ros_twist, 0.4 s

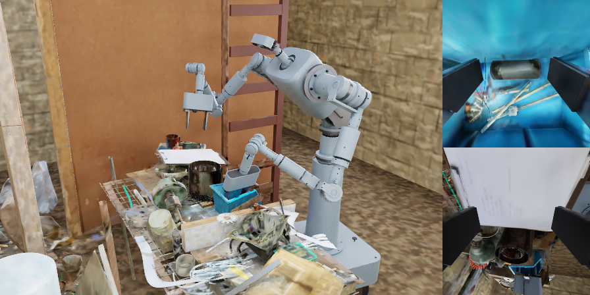R 415 -318 253, 18 22 -96, -98 0 -18, 88. L 376 133 44, 7 -41 -91, -99 -17 0, 83. Camera 1001 1677 896, -32 -88 -34, -94 34 0

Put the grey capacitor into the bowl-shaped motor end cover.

right_twist: {linear: {x: 0.000, y: 0.000, z: 0.000}, angular: {x: 0.00, y: 0.00, z: 0.00}}
right_gripper: {position: 0.087}
left_twist: {linear: {x: 0.001, y: 0.000, z: -0.033}, angular: {x: 0.03, y: 0.02, z: 0.00}}
left_gripper: {position: 0.041}
